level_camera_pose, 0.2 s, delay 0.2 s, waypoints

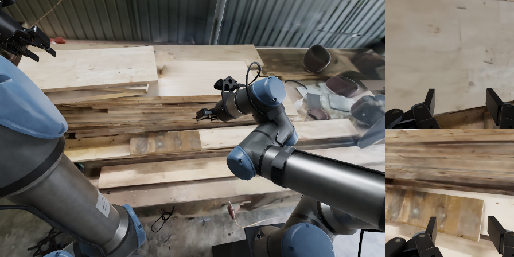R 99 564 438, -41 85 34, 90 31 31, 61. L -480 431 573, 25 92 31, 94 -30 13, 62. Camera 849, 7 82 57, 100 -9 0
R525641360459585534590531531061 L380608393525592531594470513062

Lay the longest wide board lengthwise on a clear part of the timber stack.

R525641360459585534590531531062 L353602397525592530594470513062
